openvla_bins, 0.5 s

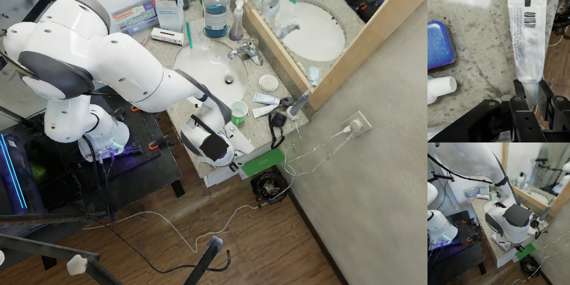R 58 71 960, 16 17 97, 64 74 -23, 18. Camera 957, 0 -30 -95

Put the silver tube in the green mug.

128 120 104 128 129 128 1
